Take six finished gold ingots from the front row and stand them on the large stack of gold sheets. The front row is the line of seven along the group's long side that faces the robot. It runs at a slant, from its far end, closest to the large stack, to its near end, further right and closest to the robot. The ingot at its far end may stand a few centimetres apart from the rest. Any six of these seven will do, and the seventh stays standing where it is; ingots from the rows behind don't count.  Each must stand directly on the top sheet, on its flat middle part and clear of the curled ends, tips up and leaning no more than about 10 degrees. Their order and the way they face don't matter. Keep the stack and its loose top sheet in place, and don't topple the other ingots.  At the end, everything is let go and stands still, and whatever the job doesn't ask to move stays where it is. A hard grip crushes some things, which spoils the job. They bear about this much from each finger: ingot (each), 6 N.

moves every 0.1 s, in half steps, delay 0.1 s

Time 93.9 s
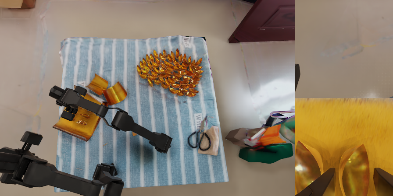C574 R399759315473596509537502593029 L369694252428565527536500593086

R504468496502500502500
R504468496
R504470496
R507472491500500504500
R513474489503500506500
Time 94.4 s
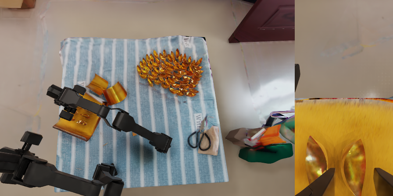C574 R400752314472596510538501593029 L369694252428565527536500593086

R515478488503500506500
R515474488503500506500
R515476486501500506500
R515474488503500506500
R515476486503500506500
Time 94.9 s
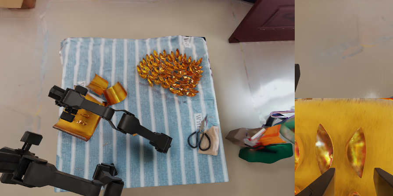C574 R403745312468594512538501593029 L369694252428565527536500593086

R509484493
R509484491502500504540
R511480489503500506540
R513474487503500508540
R515478488503500508521
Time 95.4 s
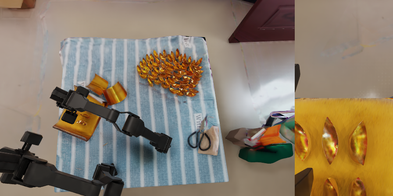C574 R406741309464592514538501593072 L369694252428565527536500593086

R515476488503500508506
R515476488503500508500
R515476486503500508500
R509484491
R509482491502500504500
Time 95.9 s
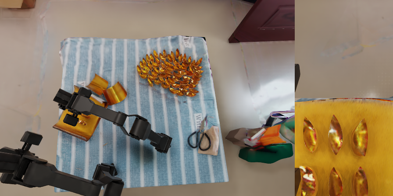C574 R409735306458589516538501593084 L369694252428565527536500593086

R513480491503500506500
R515476488503498508500
R515478486503500506500
R517476488503500506500
R515476486503500506500
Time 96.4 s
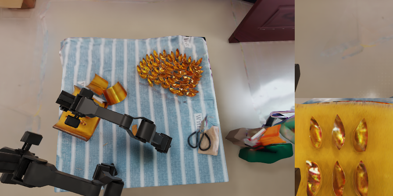C574 R412730304454587518537501593084 L369694252428565527536500593086

R513478489503500506500
R515480488501500506500
R517478488
R515476488500500504500
R515476488503500506500
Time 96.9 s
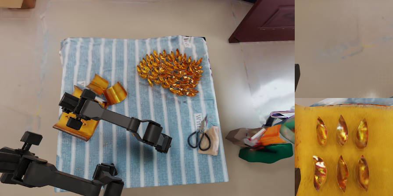C574 R416724301450584519538501593084 L369694252428564527536500593086

R515478486
R509490491
R504496498
hold
hold
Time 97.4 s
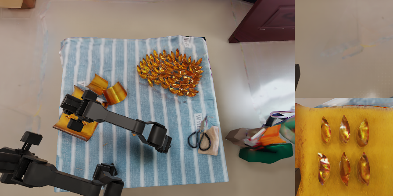C574 R418721299448583520537501593084 L369694252428564527536500593086

hold
hold
hold
hold
hold
